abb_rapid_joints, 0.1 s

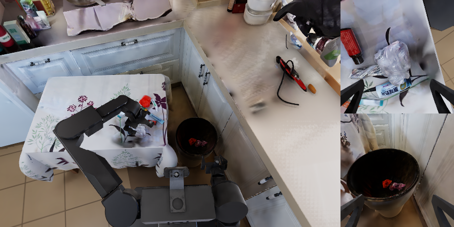R joints 31 6 -5 -134 -8 1 33, 286 -231 -77, 94 2 -34, 3 -100 1, 99. L joints 110 -38 -111 90 88 -67 -71, 416 192 88, -1 1 -100, -90 43 2, 96. Camera -103 35 1054, 52 -2 -85, -3 -100 1
T_ROB_R: MoveAbsJ [30.8,6.1,-5.4,-133.6,-7.7,0.8,32.9], vmax, fine, tool0;
T_ROB_R: g_MoveTo 99.2;
T_ROB_L: MoveAbsJ [109.6,-38.2,-111.1,89.7,87.7,-67.1,-70.8], vmax, fine, tool0;
T_ROB_L: g_MoveTo 96.2;

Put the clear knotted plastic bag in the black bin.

T_ROB_L: MoveAbsJ [109.4,-38.2,-111.0,89.9,87.8,-66.5,-70.7], vmax, fine, tool0;
T_ROB_L: g_MoveTo 97.8;
